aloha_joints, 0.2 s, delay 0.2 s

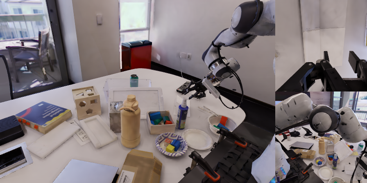R joints -47 65 0 -81 64 134 -43, 562 -421 74, 56 36 -75, 62 41 66, 40. Camera 35 516 639, 65 -60 -47, -67 -75 2
[-0.825, 1.142, 0.008, -1.410, 1.120, 2.340, -0.758, 0.46]

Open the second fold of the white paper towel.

[-0.192, 1.133, -0.460, -1.402, 0.593, 2.400, 0.100, 0.45]
